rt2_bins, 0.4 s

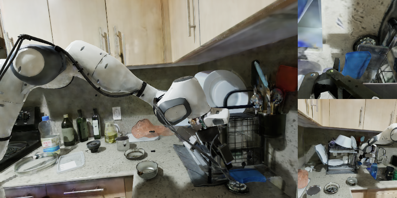R 640 -429 153, 35 -19 -92, 56 83 4, 87. Camera 80 -650 467, 69 72 -11, 71 -70 -7

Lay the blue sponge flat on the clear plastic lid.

0 135 120 121 128 125 127 1
